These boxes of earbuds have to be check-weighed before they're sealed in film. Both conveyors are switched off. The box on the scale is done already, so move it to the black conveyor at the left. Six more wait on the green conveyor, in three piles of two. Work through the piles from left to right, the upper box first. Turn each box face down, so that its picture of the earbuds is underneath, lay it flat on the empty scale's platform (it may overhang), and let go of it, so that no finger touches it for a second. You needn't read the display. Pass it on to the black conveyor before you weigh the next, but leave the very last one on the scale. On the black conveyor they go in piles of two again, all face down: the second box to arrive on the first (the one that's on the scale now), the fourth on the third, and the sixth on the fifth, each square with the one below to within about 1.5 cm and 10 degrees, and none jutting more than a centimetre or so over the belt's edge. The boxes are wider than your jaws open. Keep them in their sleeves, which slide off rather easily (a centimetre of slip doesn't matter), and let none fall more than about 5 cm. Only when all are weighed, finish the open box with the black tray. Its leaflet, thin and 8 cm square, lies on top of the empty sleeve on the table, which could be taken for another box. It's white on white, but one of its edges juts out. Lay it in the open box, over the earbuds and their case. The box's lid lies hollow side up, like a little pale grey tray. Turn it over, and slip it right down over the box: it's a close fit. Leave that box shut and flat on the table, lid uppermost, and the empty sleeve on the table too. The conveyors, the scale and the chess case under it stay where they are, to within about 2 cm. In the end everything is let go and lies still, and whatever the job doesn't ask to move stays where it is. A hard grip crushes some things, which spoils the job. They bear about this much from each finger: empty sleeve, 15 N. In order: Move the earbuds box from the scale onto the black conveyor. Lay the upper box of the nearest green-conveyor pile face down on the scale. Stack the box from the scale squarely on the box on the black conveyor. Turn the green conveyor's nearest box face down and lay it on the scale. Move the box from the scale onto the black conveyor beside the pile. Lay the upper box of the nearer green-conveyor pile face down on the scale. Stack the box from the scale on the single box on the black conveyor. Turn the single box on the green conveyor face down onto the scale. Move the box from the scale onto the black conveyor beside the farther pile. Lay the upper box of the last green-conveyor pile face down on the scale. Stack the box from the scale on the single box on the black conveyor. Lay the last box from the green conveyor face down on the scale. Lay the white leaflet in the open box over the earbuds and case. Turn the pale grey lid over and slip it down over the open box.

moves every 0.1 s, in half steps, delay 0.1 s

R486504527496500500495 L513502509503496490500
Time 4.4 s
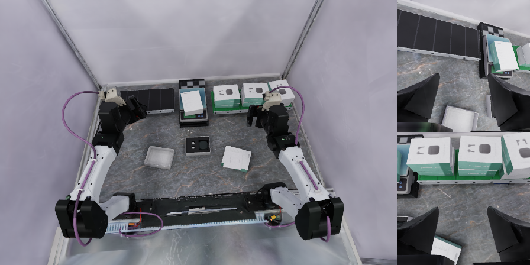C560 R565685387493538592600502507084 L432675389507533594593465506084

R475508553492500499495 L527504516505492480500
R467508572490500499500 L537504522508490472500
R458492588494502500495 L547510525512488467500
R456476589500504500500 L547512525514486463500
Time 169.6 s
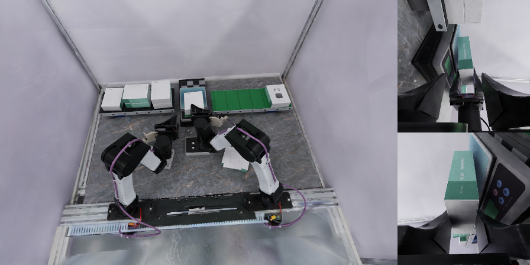C560 R494709415498512599507599488036 L470708395499509600499400509062

R498474504509502513490
R498474504509502511490
R498474504509502511490
R498474504507502510490
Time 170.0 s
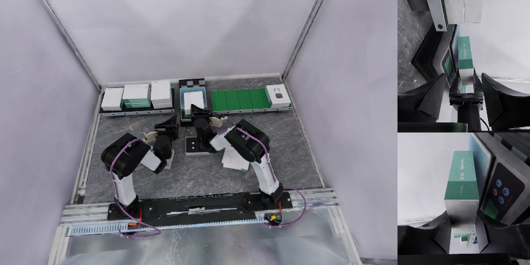C560 R494709415498512599505599488036 L470708395499509600499400509062

R498478504505502508490
R500482502504502506490
R500490502
R500496500
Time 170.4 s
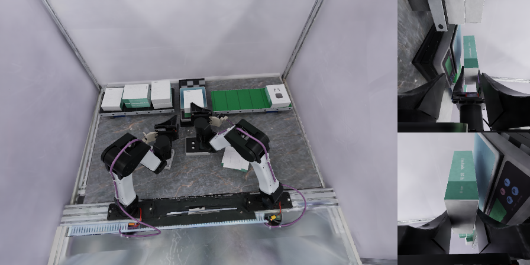C560 R494707415498509600501600491036 L470708395499509600499400509062

hold
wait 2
R500510500502498498490 L502498502
R498522498
R498532498504498500490
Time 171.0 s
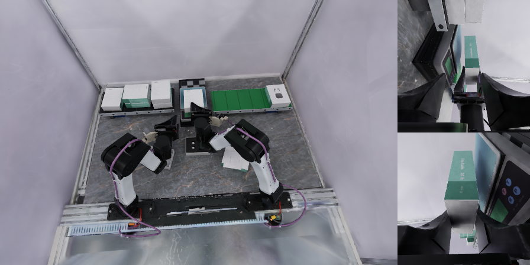C560 R494706415498508600500600492036 L470708395499509600499400509062

R498544496
R500536496
R500522496
R502508496502498498527
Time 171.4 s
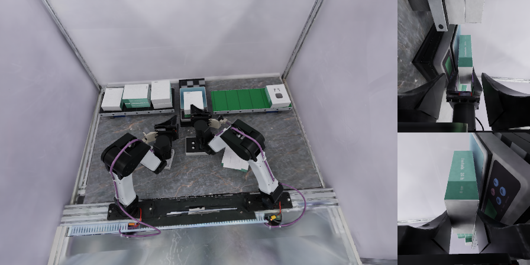C560 R494711415498507600499600493036 L470708395499509600499400509062

R502508496502498496527
R502512496500498496526
R502518496499498492500
R502524496497498492500
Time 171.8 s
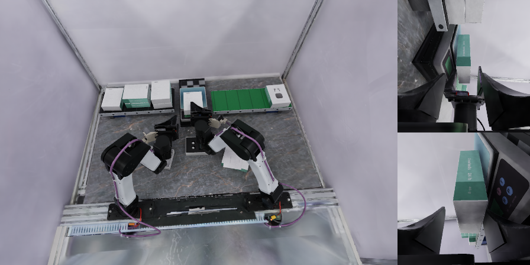C560 R493708416498504600496600496062 L470708395499509600499400509062

R502524496495498490500
R502522496495498492500
R502518496496498494500
R502516496496498496500
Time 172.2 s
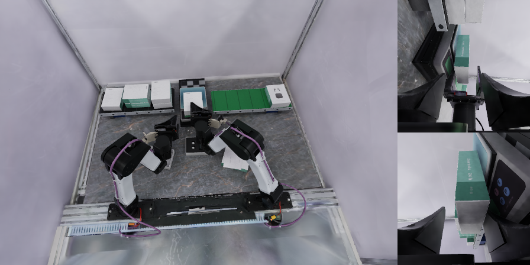C560 R494710415498505600498600495062 L470708395499509600499400509062

R502512498
R500508498
R502502476
R505500454
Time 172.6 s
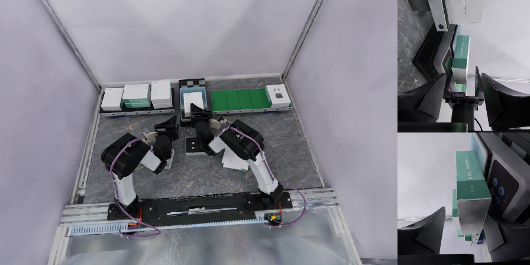C560 R494711415497505600500600495062 L470708395499509600499400509062

R506498434
R505482426
R529472452497498488500
R555462481496494474500
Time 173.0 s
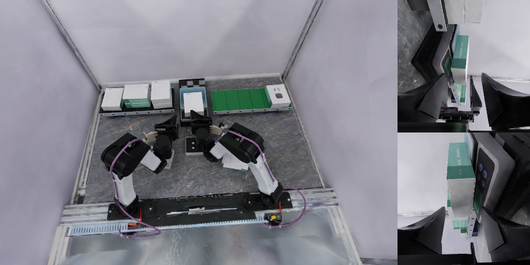C560 R493715403493508599503600492061 L470708395499509600499400509062

R582448509494490464500
R593444524493486457500
R569468520492488463500
R563486512489484457500
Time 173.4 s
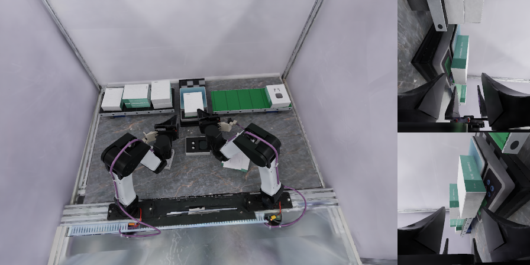C560 R507705406492510599517598491061 L470708395499509600499400509062

R562500506485480453500
R556504502485482457500
R570488508487484459500
R570484508487480457500
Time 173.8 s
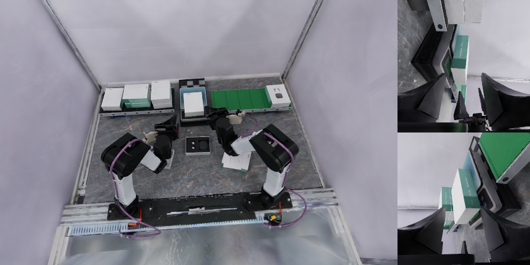C560 R515704407487517598535593488061 L470708395499509600499400509062

R558496504486482461500
R570494504485482457500 L526502506502492500500
R570494502485480455500 L551502511502482498500
R560496502486482461500 L552504509502482498500
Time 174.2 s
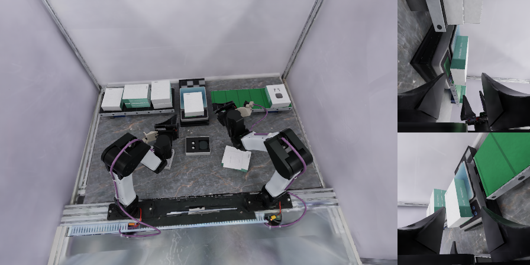C560 R525703408483526595553584486061 L473707397496507600498400507062

R566480508490484463500 L560514506498478500500
R557470512490482463500 L552518505496472502500
R555466511492482465500 L552520507496472504500
R563460514494482466500 L564522504496472504500
